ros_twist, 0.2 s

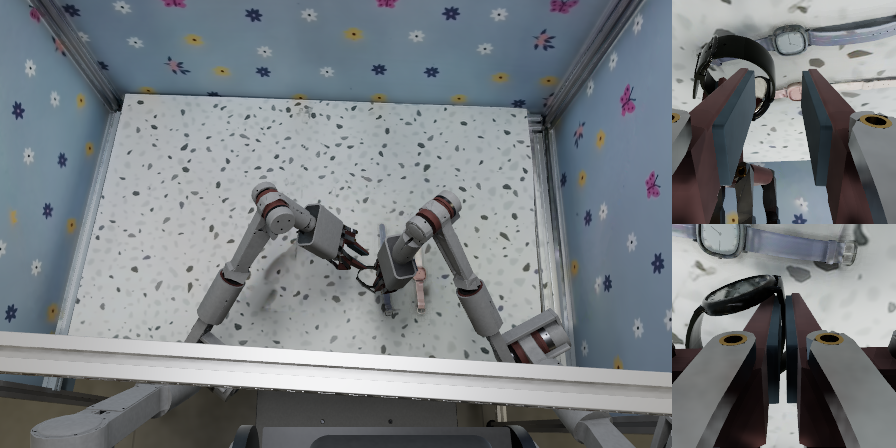R 371 -41 83, -4 13 -99, -97 -22 1, 2. L 422 1 113, -11 -56 -82, 98 -20 0, 24. Camera 77 55 1212, 36 0 -93, -1 -100 0

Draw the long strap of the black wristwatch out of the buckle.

right_twist: {linear: {x: 0.000, y: 0.000, z: 0.000}, angular: {x: 0.00, y: 0.00, z: 0.00}}
right_gripper: {position: 0.000}
left_twist: {linear: {x: -0.015, y: -0.053, z: -0.059}, angular: {x: -0.03, y: 0.02, z: 0.05}}
left_gripper: {position: 0.019}
